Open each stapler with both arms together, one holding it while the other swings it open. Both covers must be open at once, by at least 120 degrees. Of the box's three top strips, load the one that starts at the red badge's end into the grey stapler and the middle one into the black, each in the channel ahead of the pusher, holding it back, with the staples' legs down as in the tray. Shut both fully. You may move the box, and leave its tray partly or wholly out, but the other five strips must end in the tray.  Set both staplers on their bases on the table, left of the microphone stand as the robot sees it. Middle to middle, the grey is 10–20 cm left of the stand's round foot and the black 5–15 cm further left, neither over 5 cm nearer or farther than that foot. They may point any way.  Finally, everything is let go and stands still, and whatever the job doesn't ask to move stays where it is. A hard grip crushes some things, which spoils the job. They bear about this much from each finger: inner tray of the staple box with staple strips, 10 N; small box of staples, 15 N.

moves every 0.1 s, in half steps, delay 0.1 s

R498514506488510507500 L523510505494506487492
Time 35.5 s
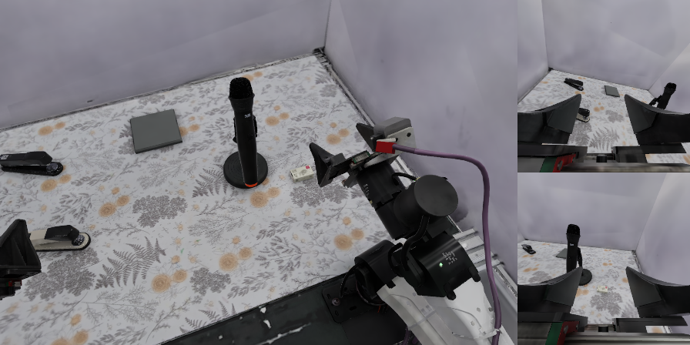C555 R535613352458479588591491541090 L405609303471476593592467520091

R497526512475518512500 L543520511490512475492
R495540518465528517500 L561528516485518464486
R512546532457542517500 L548532515483508457491
R529542536457554522500 L530530513480498454485
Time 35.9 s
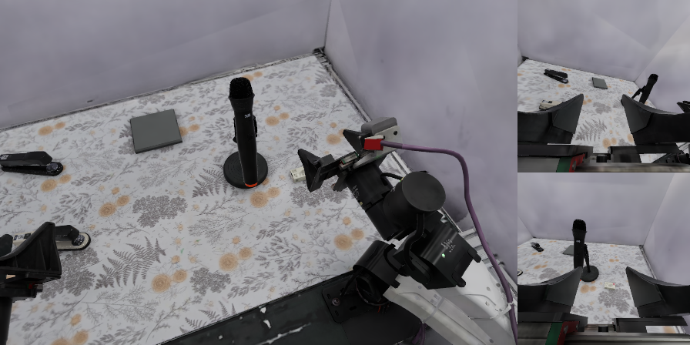C555 R529620352458491590591500542090 L418613306486485598590457506076

R535530535459556526500 L533524512483498453491
R530518527463552531500 L540520512483502450485
R521514523464548533500 L551520514483508450491
R515518522464544533500 L554518516484510448485
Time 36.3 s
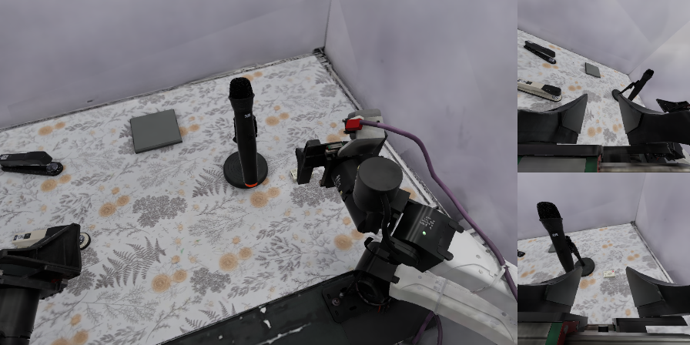C555 R532627357478508597597511521090 L425619308488497599582443508062

R508524520462542532500 L557516516486510448491
R508528520463542531500 L561516516488514446485
R510530518463542531500 L569514515488516446491
R511530519463544531500 L573514517487518443486
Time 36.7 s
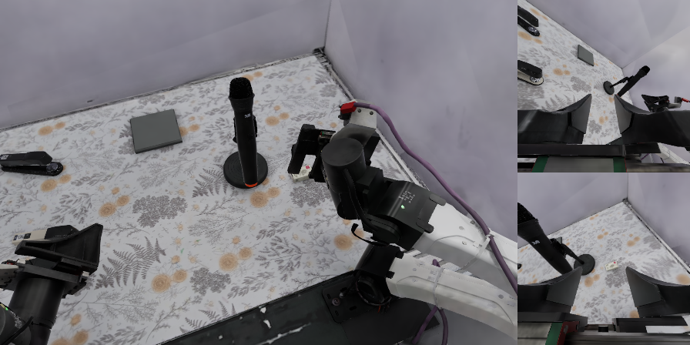C555 R531634360495530595597524498090 L433624311495510599566426511042

R510528518463542531500 L580516517487522443491
R505528518461540530500 L586516518487524443485
R499532516461538530500 L588516520490524443491
R496534514461536530500 L588520520490524443486
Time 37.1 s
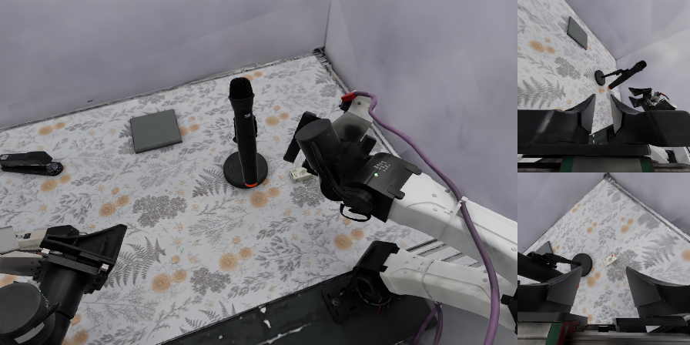C555 R532640363509548587591531473090 L444630314507520598550414514026

R494534513461536530500 L589518518490524443491
R495534511460536528500 L589510518491526441477
R494534513460536528500 L589502518492524440482
R494530513462536528500 L588502520492524440491
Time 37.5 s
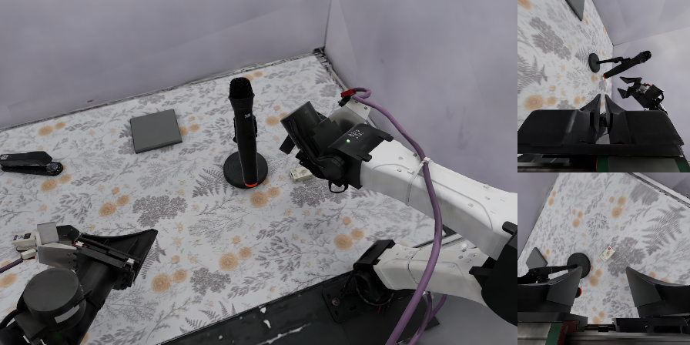C555 R531648366517567572582531451090 L456637316522527594532407520000

R492534512461534527500 L588500520492524440500
R492534512461534527492 L563484513499518451500
R491534511461534527492 L541468508507512464500
R491534511459534526487 L519454503512506474500
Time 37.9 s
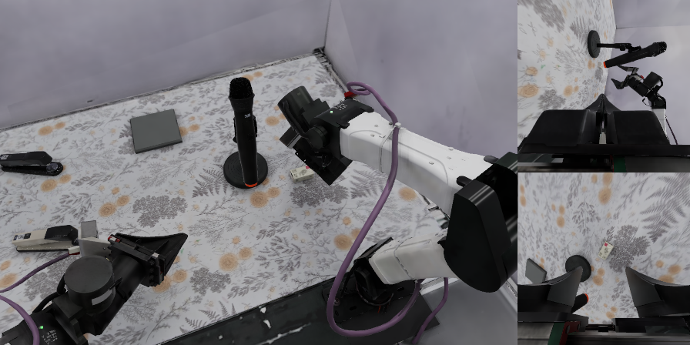C555 R530655369520582553568527432083 L465644318535532588517405527000

R489534509459534526493 L509452504513502480500
R491534511457536525488 L506466502510502485500
R490534508457536525493 L503472502509500489500
R491530506461534522482 L502480501507500493500
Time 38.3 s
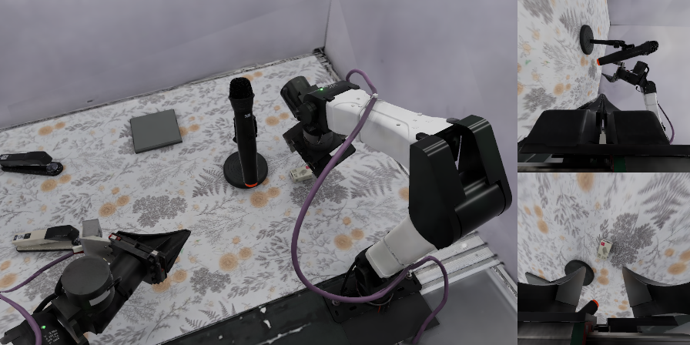C555 R529662372518593532553518417070 L467640319537526589511403523000

R491526503465530520486 L500488500
R493518500469524518490
R494506498478518512500
R497502498482516510500 L500506500
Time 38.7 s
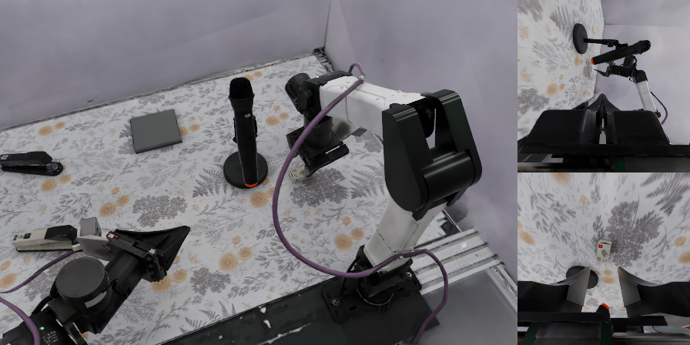C555 R528667373512598516541509409057 L467638319538523590508403521000

R497502498483514508500 L500506500
R499506502482516510500 L500506500
R502508504480516508500 L500504500
R502508501480516508500 L500504500
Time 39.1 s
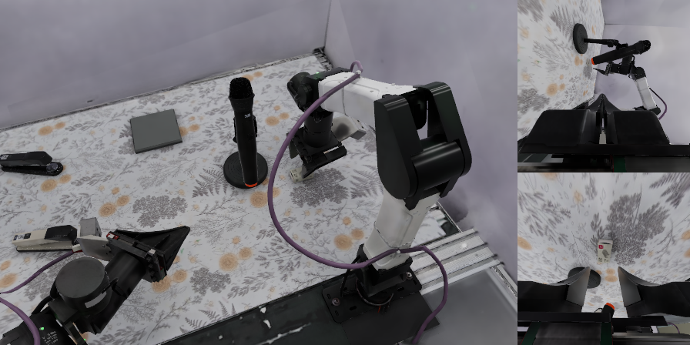C555 R527670374509599509536505407057 L467638319538523590508403521000

R500502500484514506500
R499496497488510504500
R501492496492506502500
R504490498493506500500
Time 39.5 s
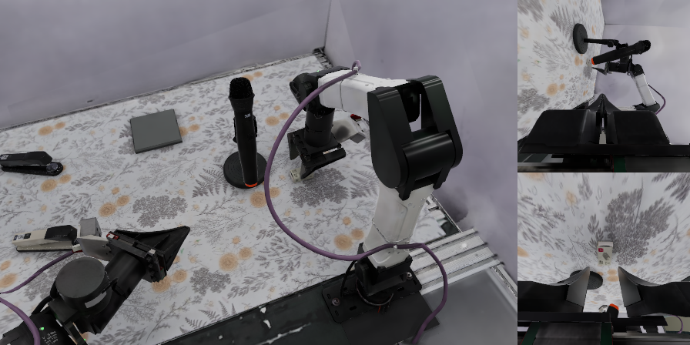C555 R526671374506600504533502406057 L467638319538523590508403521000

R505490496494506498500
R507490497494506498500
R505492496496504499500
R505498496
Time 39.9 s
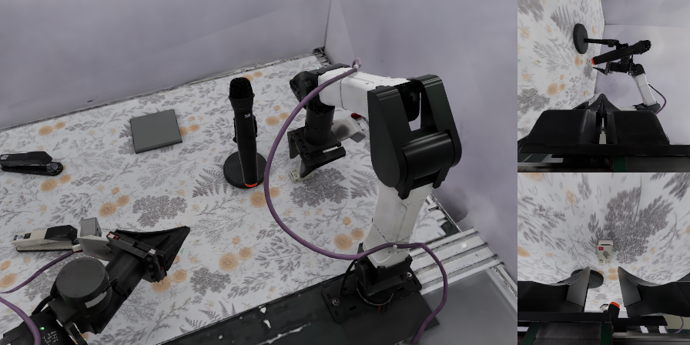C555 R527670375506600502531500405057 L467638319538523590509403521000

R503500495
hold
hold
hold
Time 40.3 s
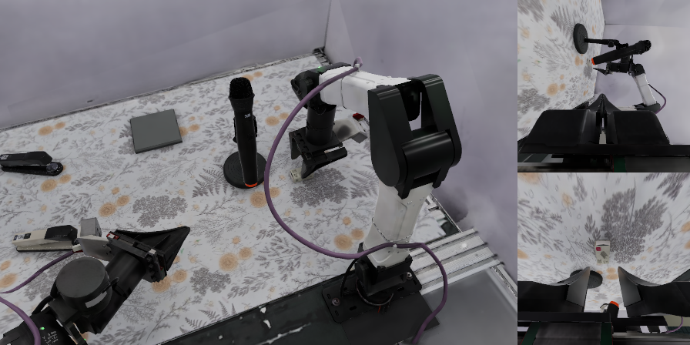C555 R527670374506600501530499405057 L467638319538523590509403521000

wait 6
R507512507499500504495
R517522511499498509495
R521528512498498511495
R520532506496494509500
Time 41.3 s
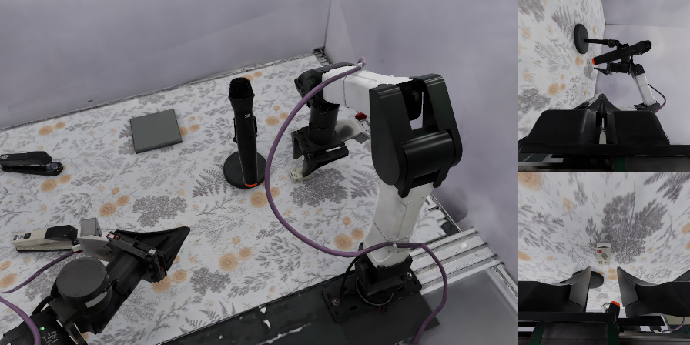C555 R529670376504600501528500404052 L467638319537523590509403522000

R511530495494492508500
R504532486494492506500
R501534484495492504500
R502536482494492501500
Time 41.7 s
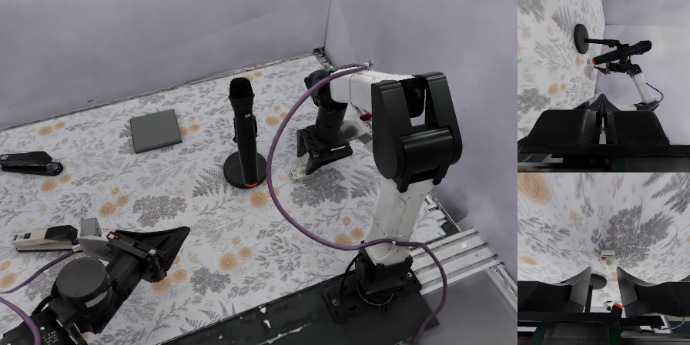C555 R531672377500600501528501404052 L467638319537523590509403522000

R503536485496494499500
R503536485496494499500
R503530485496494499500
R503524485496494499500
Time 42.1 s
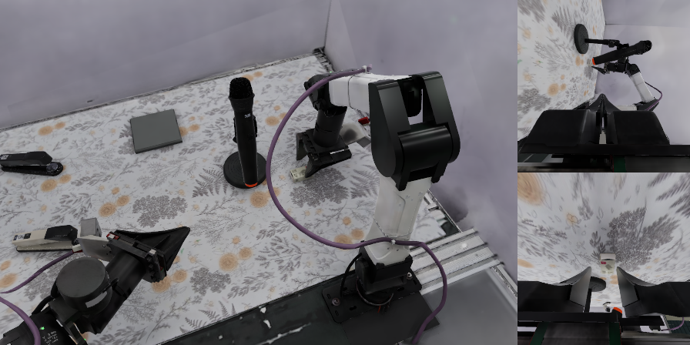C555 R530676377500600500529500404052 L467638319537523590509403522000

R503520485496496499500
R504518483496496499500
R505518482496496499500
R504514483496496499495
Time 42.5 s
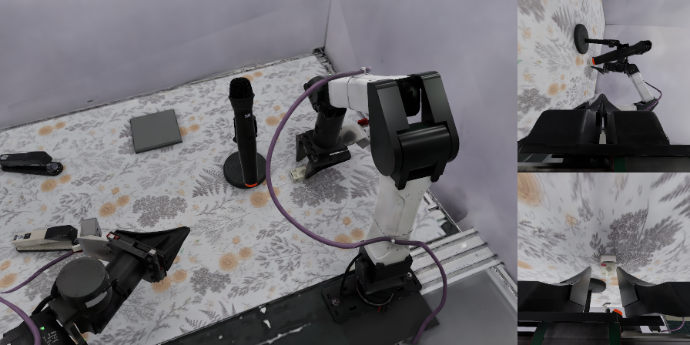C555 R531677376500600500529500404052 L467638319537523590509403522000

R501508491498496499495
R501502498500498500490
R500502500500498500490
R501502498498500499490
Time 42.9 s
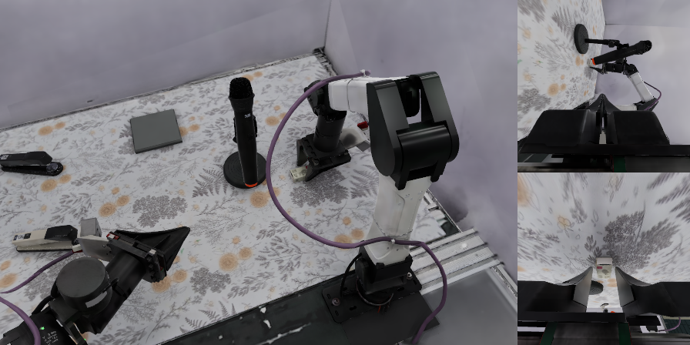C555 R531678376500600499531499405040 L467638319537523590509403522000

R501502498498500499490
R501500498500500500490
R500498500500500500490
R500498500500500500490
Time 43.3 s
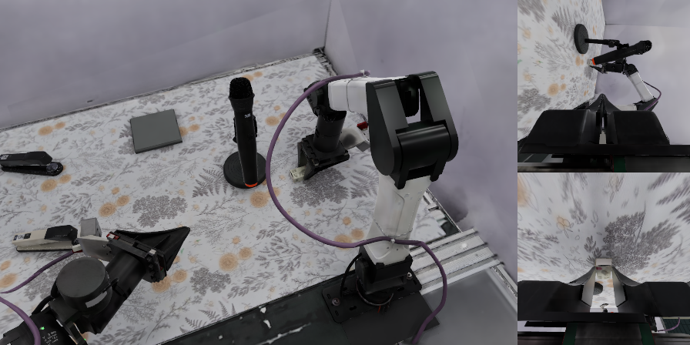C555 R531678375500600499531499405031 L467638319537523590509403522000

R501498498500500500495
R500498500500500500495
R500498500500500500495
R500498500500500500505
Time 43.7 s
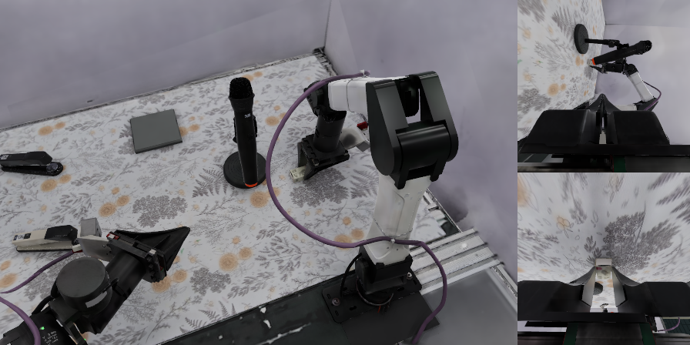C555 R531678375500600499531499405031 L467638319537523590509403522000

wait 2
R500470500
R498442499
R492424480502494501500
R484410466504486501500
R477418444506478502500 L528512502503500499500
R470432430504472501500 L557522501507500497500
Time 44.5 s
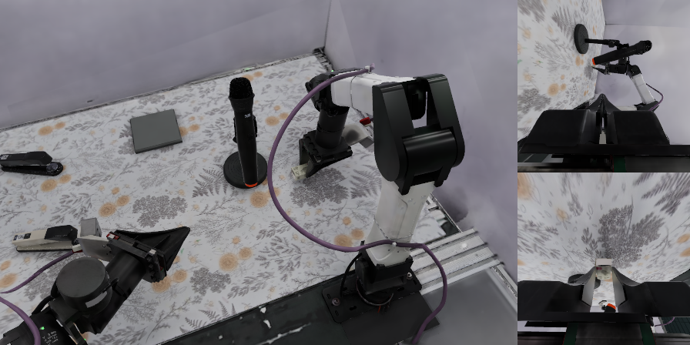C555 R531670372500600499534499406031 L467638319537523590509403522000

R469452424500472500500 L573524502511500495500
R472466415497472498500 L579522504513498492500
R476470412497472498500 L570504510518492483500
R476470417498472499500 L568478514524490478500
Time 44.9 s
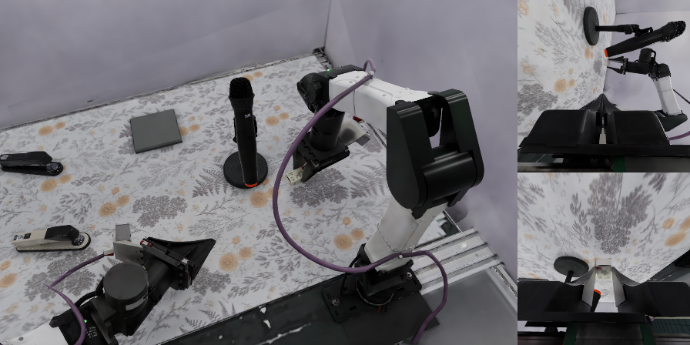C555 R526664361500600500547500412031 L480651318540528587517404523000

R476466417500472500500 L574476515524490475500
R476466417498472499500 L579468518525490473500
R477472418498472499500 L578460520524490470500
R479472419497474498500 L565458521521490471500
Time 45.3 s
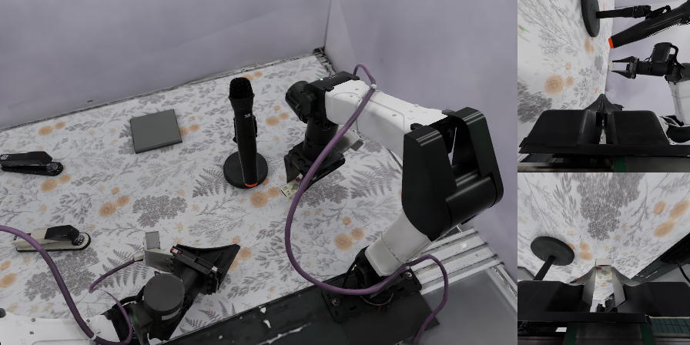C555 R521659350499600501559501419031 L492657319540523589516403518000

R483476424497476498500 L547456524519490474500
R486478434497480498500 L535456523515492477500
R490482443498484499500 L530464520512494482500
R495486453498490499500 L526470512509496487500
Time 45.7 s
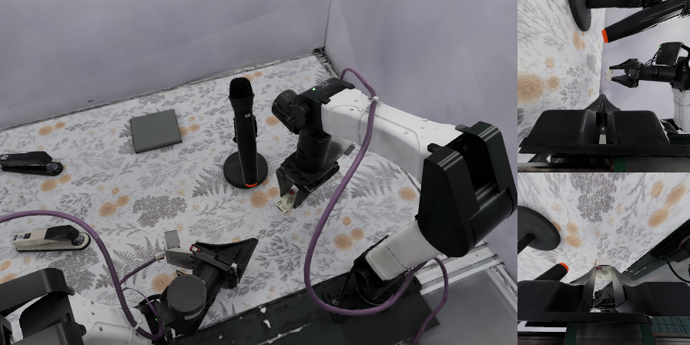C555 R518656341499600500569500428031 L498656322539516591509401513000

R498490467 L523478513507496490500
R499494480 L521482512506496492500
R502496487 L520484513506498492500
R500498488 L518488512504498493500
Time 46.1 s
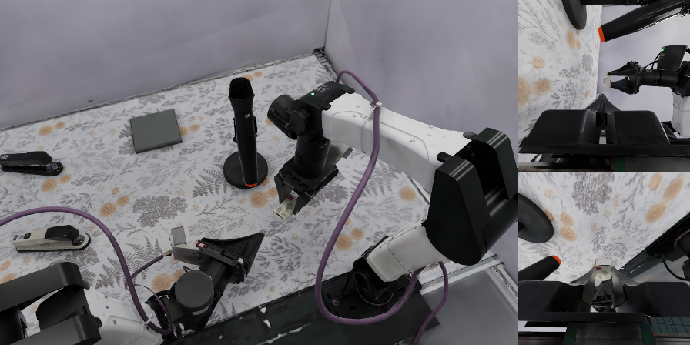C555 R518655338500600500571500430031 L500655324539514591508401512000

R499498490 L518486512504498493500
R499498490 L520486513504498493500
R498496492 L517484511504498493500
R500496493 L512486508503498495500
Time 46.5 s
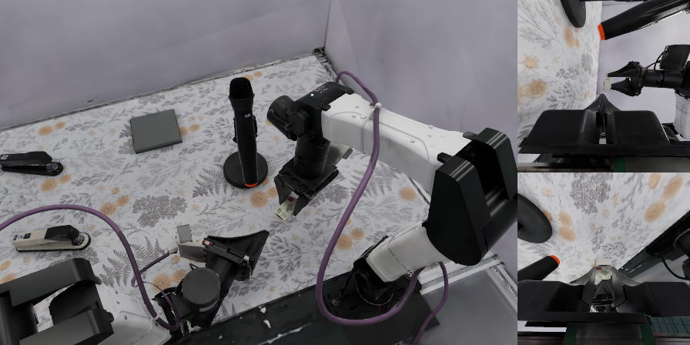C555 R518655338500600500571500430031 L503656325539514591507401512000

R501498496 L507486504503498495500
L505486503503498495500
L505486503503498495500
L505486503503498495500
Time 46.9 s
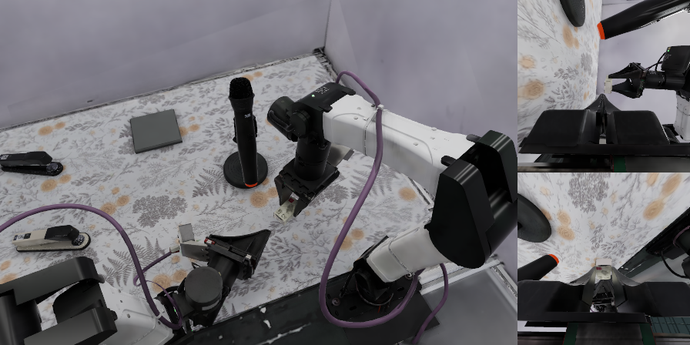C555 R518655337500600500570500429031 L503656326539513591507401511000

L503488502
L502490501
L499494502
hold
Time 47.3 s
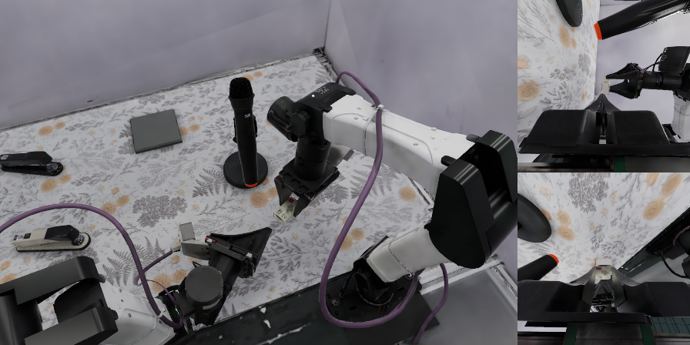C555 R518655337500600500570500429031 L504654326538512592505401510000

hold
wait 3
R495502497
R489502491
R484502487
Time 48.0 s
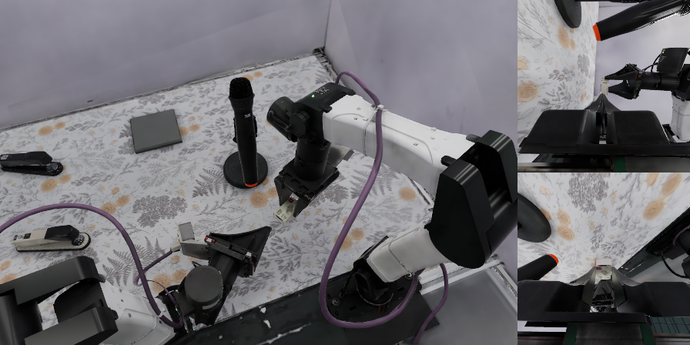C555 R518655336500600499571500430031 L503654327538511592505401510000

R482502488
R487502494
R491500499
R491500496
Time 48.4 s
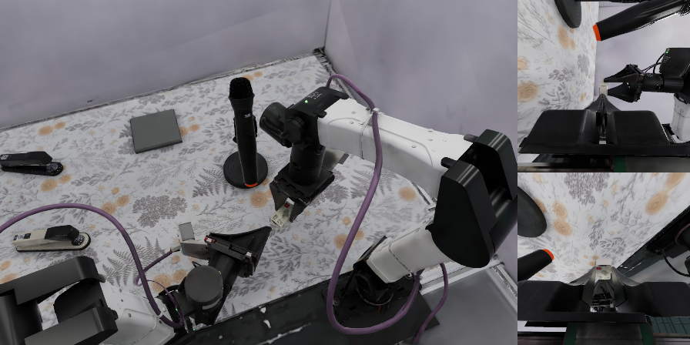C555 R516655334500600499572499430031 L503654327538511592505401510000

R486500493
R482500488
R482500488
R483500489
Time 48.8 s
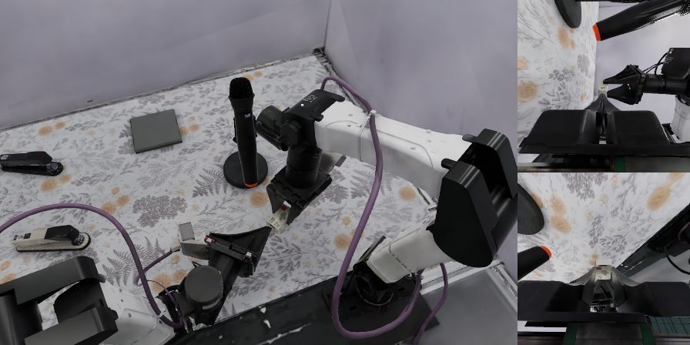C555 R514655332500600499572499431031 L503654327538511592505401510000

R484500492
R486500493
R486500493
R486500493
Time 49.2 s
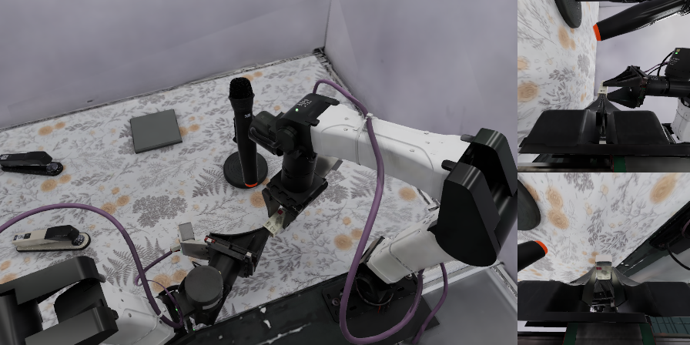C555 R512655330501600499572499430031 L503654326538511592505401510000

R486500493
R488500497
R493500500
R494500501 L501496498
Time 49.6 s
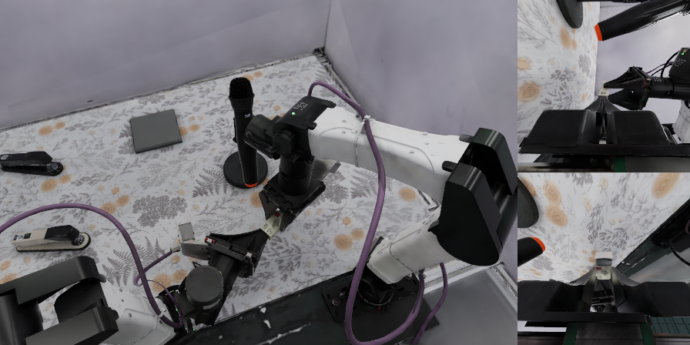C555 R511655329501600499571499430031 L503655326538512592506401511000

R494500501 L501496498
R494500501 L500496500
R496500502 L501496498
R496500502 L500496500
R496500502 L500496500
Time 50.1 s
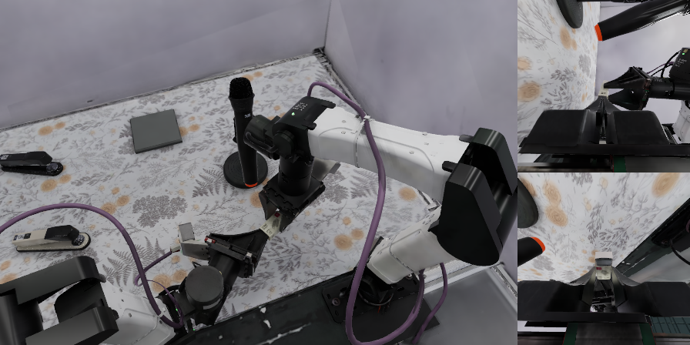C555 R510655329501600499571499429031 L503655326538512592506401511000

R496500502 L500496500
L500496500
L500496500
L500496500
L500496500
L500496500
R509500511 L501496498
R519500522 L501496498
R531500533
R538500540
